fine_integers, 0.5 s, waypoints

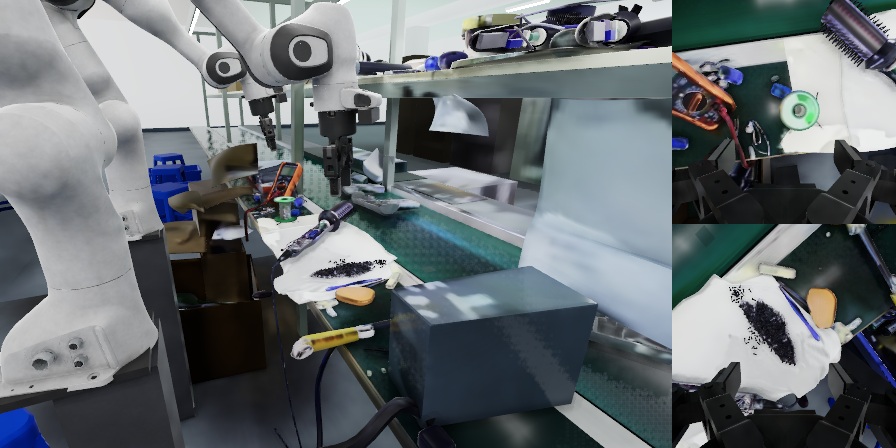R 453 -242 223, 7 -1 -100, -64 -77 -4, 75. L 434 260 247, 19 -1 -98, -13 -99 -1, 85. Camera 147 -904 399, 38 86 -34, 91 -41 0
45331,-24235,22274,-29367,10654,-1015,7530,43356,25992,24672,-31190,2038,-3064,8472

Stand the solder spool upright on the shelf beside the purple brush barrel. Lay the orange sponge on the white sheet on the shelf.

45783,-31181,10612,-28589,13400,-806,7519,42773,23862,14242,-31269,2658,-3053,8500
